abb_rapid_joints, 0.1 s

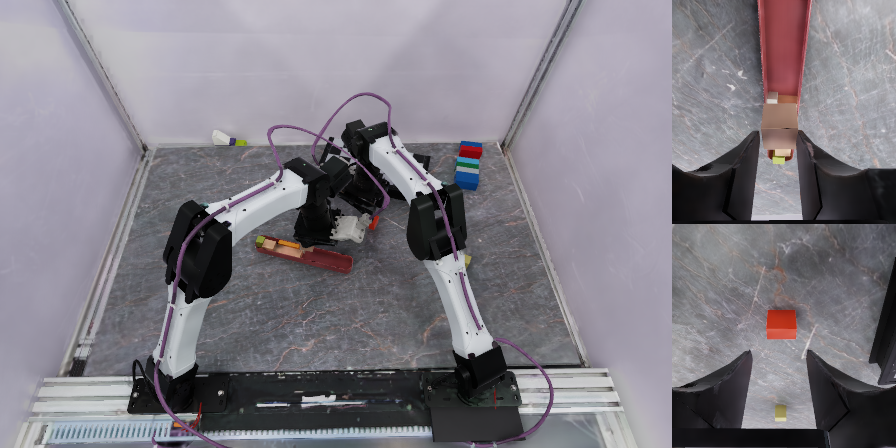R joints 24 144 137 -79 -2 -37, 436 -124 66, 4 8 -100, 87 -48 0, 49. L joints -42 123 107 -68 4 63, 331 36 93, 3 -12 -99, -96 26 -6, 29. Camera -189 -17 906, 57 -1 -82, -2 -100 0
T_ROB_R: MoveAbsJ [24.2,143.6,136.8,-79.2,-2.4,-36.8], vmax, fine, tool0;
T_ROB_R: g_MoveTo 48.5;
T_ROB_L: MoveAbsJ [-42.1,123.4,107.1,-68.1,3.6,63.0], vmax, fine, tool0;
T_ROB_L: g_MoveTo 29.0;

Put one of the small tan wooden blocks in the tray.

T_ROB_R: g_MoveTo 48.9;
T_ROB_L: MoveAbsJ [-42.7,124.0,104.2,-65.3,3.7,63.9], vmax, fine, tool0;
T_ROB_L: g_MoveTo 18.3;
